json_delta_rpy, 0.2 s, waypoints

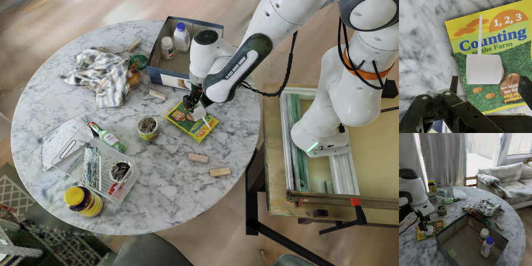R 432 -70 87, 5 5 -100, 77 64 7, 75. Camera 395 498 992, 3 -45 -89, -100 -7 0

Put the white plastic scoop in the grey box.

{"arm": {"position": {"x": 3.5, "y": 0.1, "z": -25.6}, "rotation": {"roll": -0.8, "pitch": -0.6, "yaw": 0.4}}}
